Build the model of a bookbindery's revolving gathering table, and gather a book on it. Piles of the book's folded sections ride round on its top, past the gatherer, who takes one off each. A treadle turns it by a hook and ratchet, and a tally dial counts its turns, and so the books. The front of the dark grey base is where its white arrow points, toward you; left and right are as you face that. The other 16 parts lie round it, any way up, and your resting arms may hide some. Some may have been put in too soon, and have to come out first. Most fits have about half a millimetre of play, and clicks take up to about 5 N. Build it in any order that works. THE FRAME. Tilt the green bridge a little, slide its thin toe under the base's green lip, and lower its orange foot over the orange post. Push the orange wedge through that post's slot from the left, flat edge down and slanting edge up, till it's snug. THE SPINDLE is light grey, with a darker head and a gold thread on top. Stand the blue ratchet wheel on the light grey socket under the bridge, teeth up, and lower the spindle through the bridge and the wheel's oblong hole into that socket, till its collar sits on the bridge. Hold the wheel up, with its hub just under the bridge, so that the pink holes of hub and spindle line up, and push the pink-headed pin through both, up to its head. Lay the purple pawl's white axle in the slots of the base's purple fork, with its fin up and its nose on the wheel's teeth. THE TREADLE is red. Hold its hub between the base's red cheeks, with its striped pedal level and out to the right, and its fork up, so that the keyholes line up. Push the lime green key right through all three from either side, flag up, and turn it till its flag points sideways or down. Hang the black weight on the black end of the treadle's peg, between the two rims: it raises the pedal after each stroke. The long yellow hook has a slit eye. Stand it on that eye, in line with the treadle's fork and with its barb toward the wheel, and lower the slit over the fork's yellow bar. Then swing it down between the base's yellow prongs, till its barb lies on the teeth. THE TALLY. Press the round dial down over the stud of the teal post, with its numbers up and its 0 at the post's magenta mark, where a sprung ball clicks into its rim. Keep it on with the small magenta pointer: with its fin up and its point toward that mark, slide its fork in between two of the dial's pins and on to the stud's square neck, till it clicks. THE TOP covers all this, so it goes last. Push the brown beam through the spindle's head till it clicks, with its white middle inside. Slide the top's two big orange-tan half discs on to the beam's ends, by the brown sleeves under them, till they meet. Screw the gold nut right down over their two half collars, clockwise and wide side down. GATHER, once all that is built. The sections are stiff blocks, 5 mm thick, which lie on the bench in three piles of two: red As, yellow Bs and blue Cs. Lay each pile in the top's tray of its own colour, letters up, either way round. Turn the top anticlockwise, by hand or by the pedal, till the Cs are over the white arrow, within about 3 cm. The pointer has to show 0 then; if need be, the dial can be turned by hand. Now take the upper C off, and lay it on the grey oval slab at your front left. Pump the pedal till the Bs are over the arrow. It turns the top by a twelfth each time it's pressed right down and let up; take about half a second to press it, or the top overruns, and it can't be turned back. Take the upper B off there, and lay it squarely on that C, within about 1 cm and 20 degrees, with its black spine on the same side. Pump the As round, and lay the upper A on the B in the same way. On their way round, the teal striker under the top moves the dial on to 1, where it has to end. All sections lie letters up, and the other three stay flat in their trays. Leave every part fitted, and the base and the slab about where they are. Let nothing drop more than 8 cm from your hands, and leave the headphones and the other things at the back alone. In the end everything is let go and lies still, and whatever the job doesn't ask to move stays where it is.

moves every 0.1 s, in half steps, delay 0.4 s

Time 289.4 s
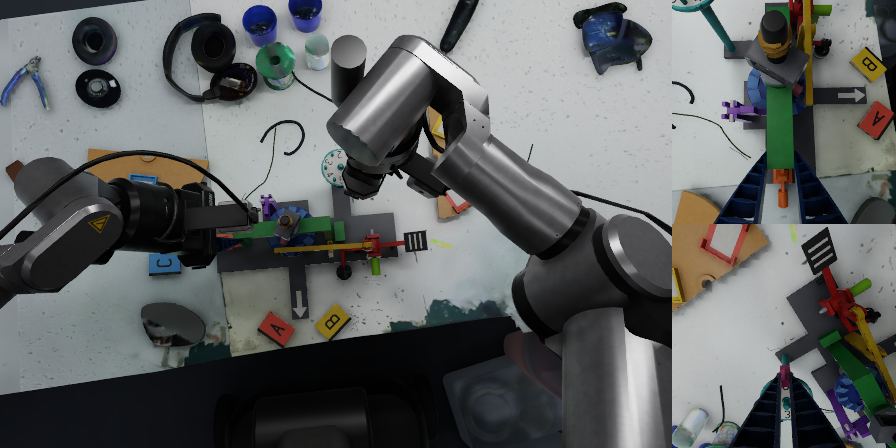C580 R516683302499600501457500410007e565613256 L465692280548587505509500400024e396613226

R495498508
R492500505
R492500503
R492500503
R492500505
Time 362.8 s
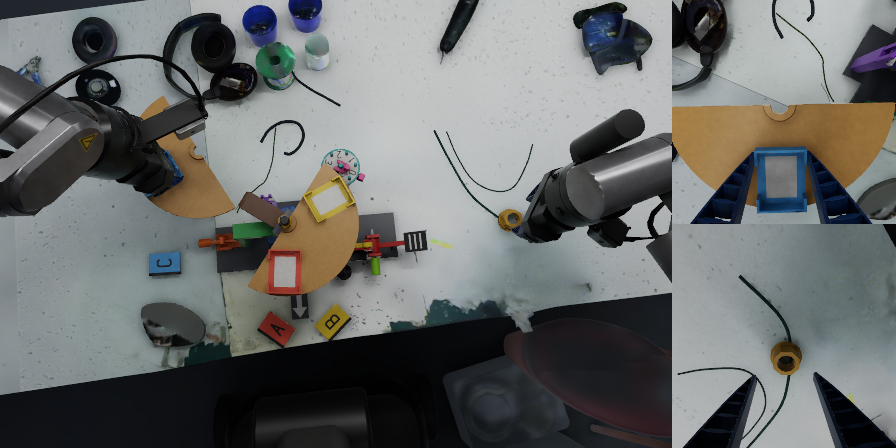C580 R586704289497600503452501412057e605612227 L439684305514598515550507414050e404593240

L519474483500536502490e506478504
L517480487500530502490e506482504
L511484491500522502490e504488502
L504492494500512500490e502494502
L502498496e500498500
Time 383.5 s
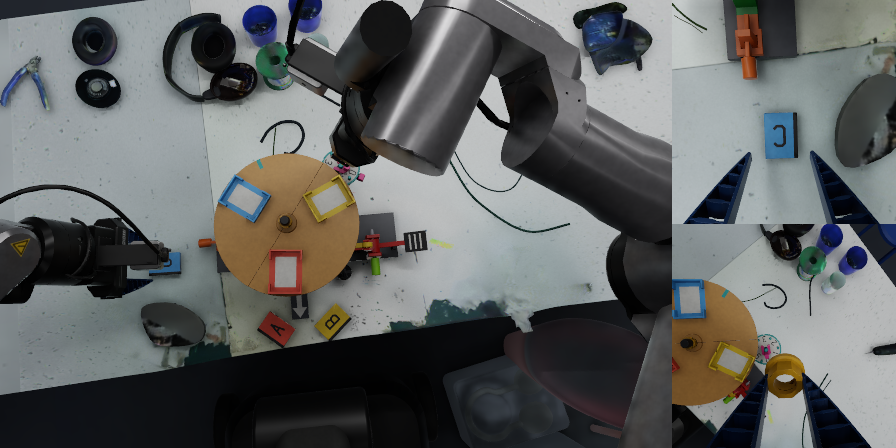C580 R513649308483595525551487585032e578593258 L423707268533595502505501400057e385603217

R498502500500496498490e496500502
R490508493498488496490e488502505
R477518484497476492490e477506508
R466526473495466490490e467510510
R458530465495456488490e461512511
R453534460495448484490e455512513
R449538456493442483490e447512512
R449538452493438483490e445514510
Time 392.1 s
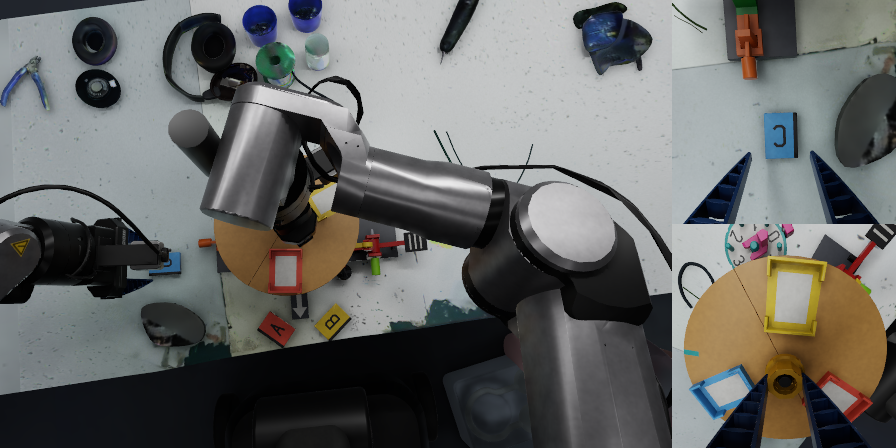C580 R486676282498600499553500415032e548604261 L423707268533595502505501400057e385603217

R504502500500598500490
R504502500498600498490e502500500
R504502498498600498490e500496502
R504500502500600498490
R504500500500554500490
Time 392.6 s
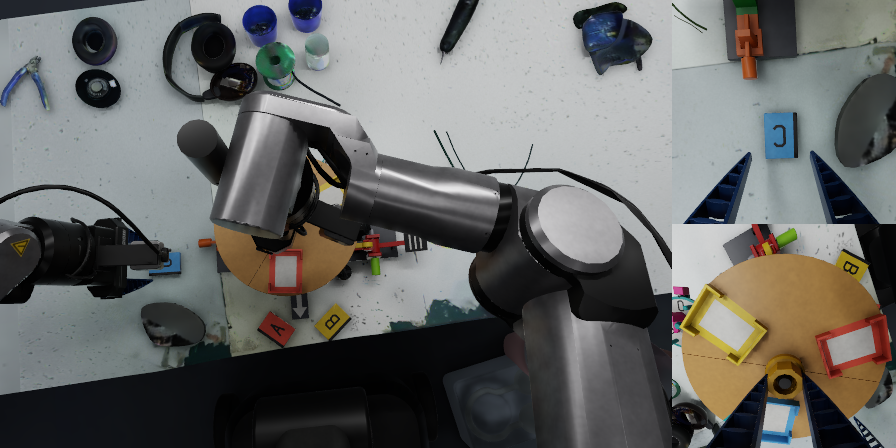C580 R486676282497600501460500408032e550606261 L423707268533595502505501400057e385603217

R502500498500510500490
hold
hold
hold
hold
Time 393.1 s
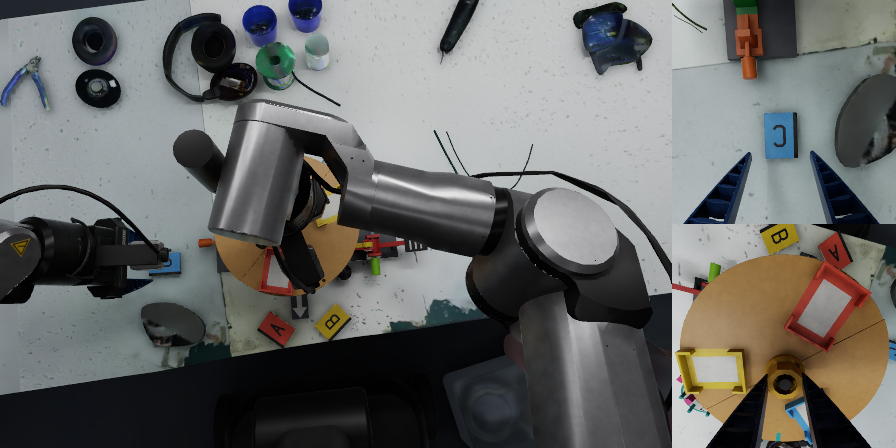C580 R486676282499600501409499459032e550607260 L423707268533595502505501400057e385603217

R502500500500500500514
R502500500500500500514
R502500500500500500510
hold
hold
hold
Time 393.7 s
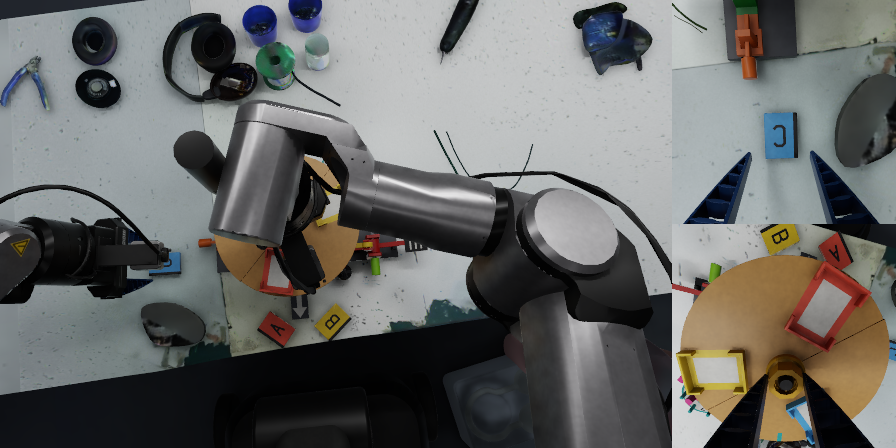C580 R486676282499600501409499459039e550607260 L423707268533595502505501400057e385603217

hold
R498500500500456500500
R498500500500410500500
R500498504500400500500
R502498504502400500500
R502498504502400500500
R500498502500400500500
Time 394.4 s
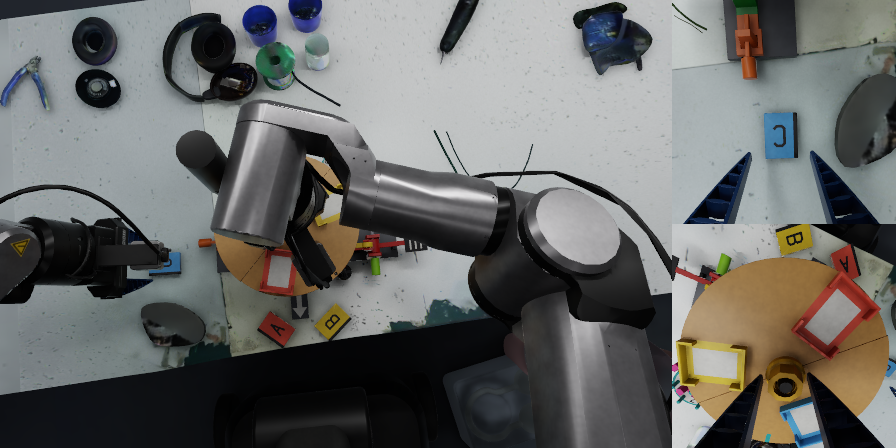C580 R486677282498600501422499438044e550606261 L423707268533595502505501400057e385603217

R500496504500400500500
R500498504502400500500
R498498502502400500500
R498498502502398500500
R496498502500398500500
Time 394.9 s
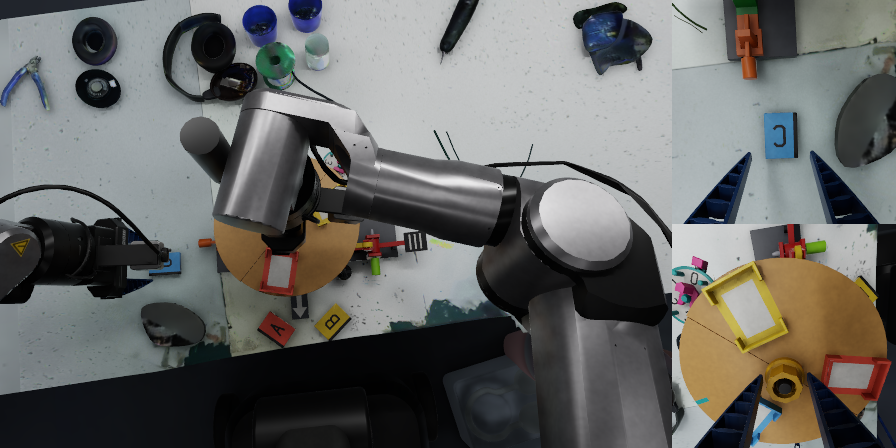C580 R487677282498600499508499400044e550602262 L423707268533595502505501400057e385603217

R496498500500400500500
R496498500500400500500
R498498500500398500500
R496498502502398500500
R496498502502400500500
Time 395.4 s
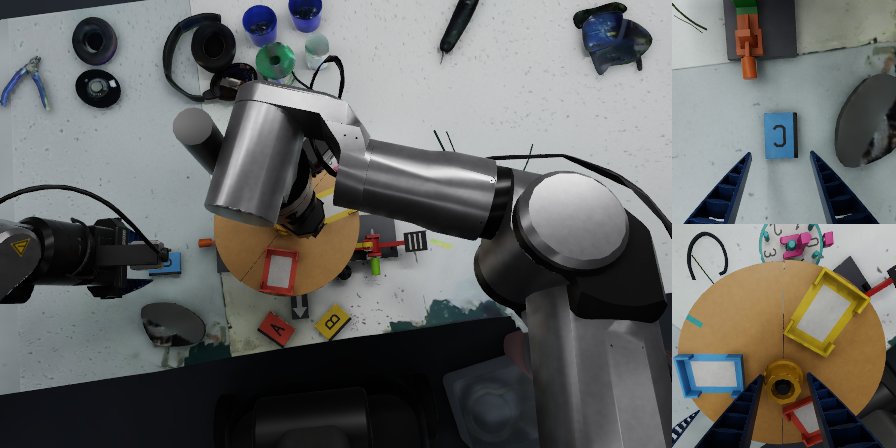C580 R487677282499600498587500451044e548599263 L423707268533595502505501400057e385603217

R496498500500398500500
R496498498500398500500
R496498500500400500500
R496498500500398500500
R496498500500444500500
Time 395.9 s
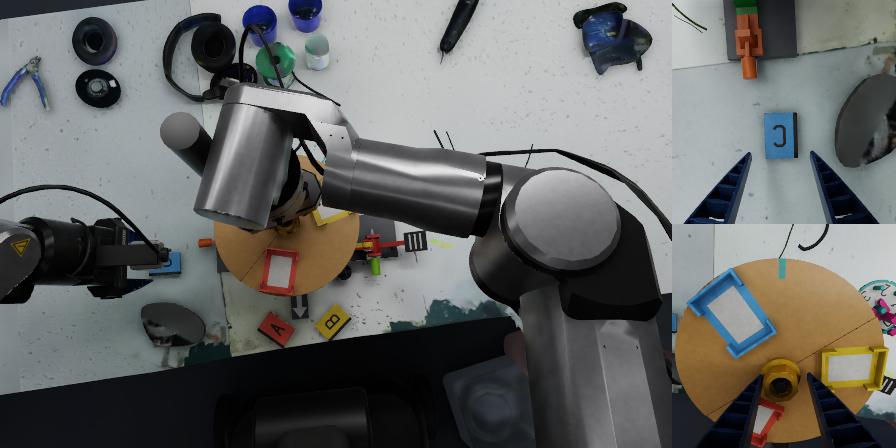C580 R487676282501600499589499545044e546597263 L423707268533595502505501400057e385603217

R498498500500488500500
hold
hold
R498500500500500500476
R498498500500500500476
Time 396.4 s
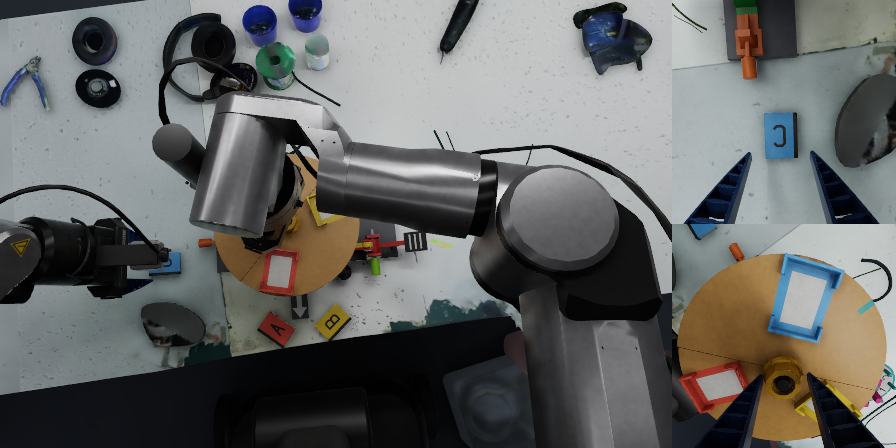C580 R487676282502600499535500593044e545596263 L423707268533595502505501400057e385603217

R498498500502500500487
R500500502502500500490
R500500502500500502490
R500500502500500502490
hold
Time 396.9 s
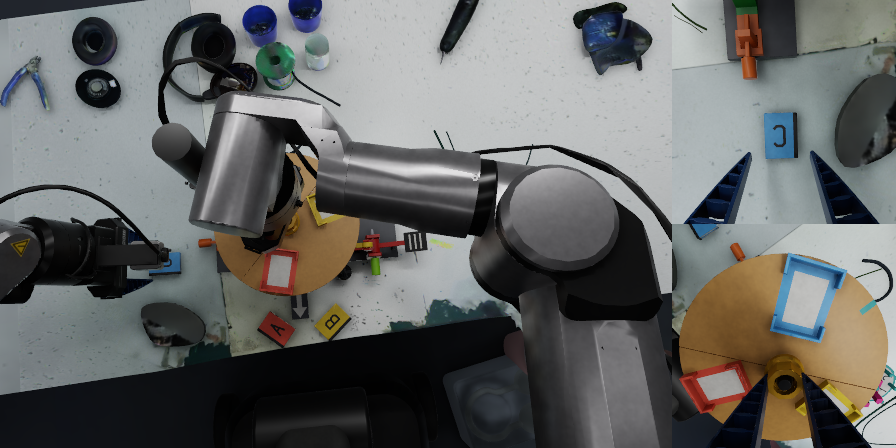C580 R487676282502600499535500594032e545596263 L423707268533595502505501400057e385603217

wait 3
R500500500500536500490
R500500500500572500490
R502502498500580498490
R502502498500580498490
R502502498500580500490
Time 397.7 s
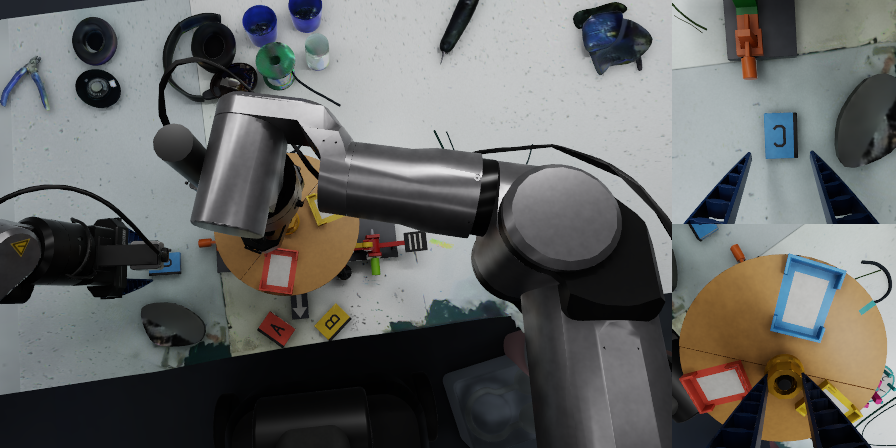C580 R487676282501600500535500594032e545595263 L423707268533595502505501400057e385603217

R502500500500580500490
R502500498500580500490
R502502498498580500490
R504502498498580500490
R504502498500580498490
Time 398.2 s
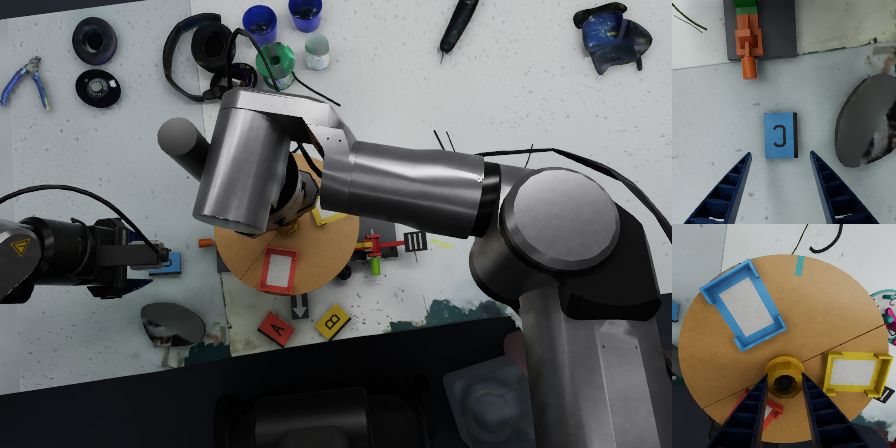C580 R487677282501600499592500538032e546597263 L423707268533595502505501400057e385603217

R502502498500578498490
R502500498498580498490
R502500498498580500490
R504502498500580500490
R502502498500580500490
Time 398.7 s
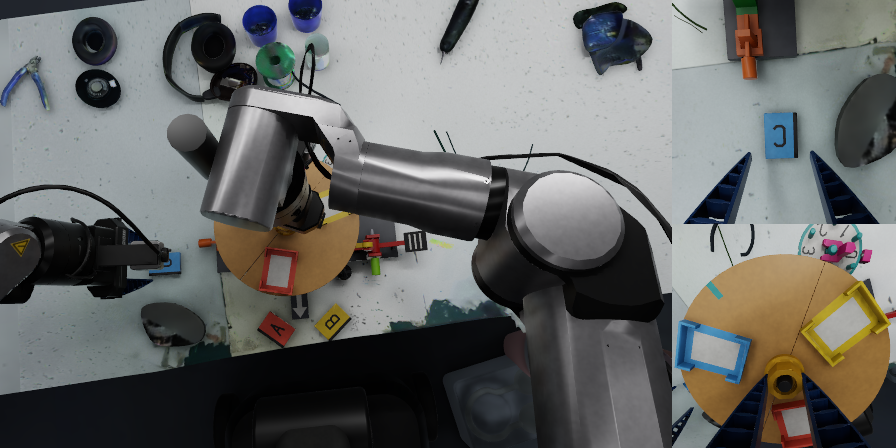C580 R486677281499600499593500462032e547599263 L423707268533595502505501400057e385603217

R502502498498578498490
R502502498498580498490
R502502498500580500490
R500502496500580500490
R502502496498580500490
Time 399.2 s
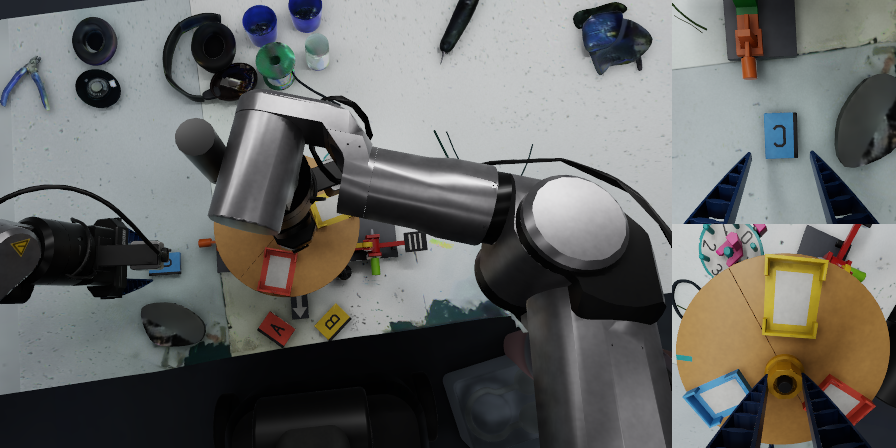C580 R486677281498600499540500408032e549602262 L423707268533595502505501400057e385603217

R504502494498544498490
R505504492498508498489
R503504492498500498490
R503504492498500498490
R503504492
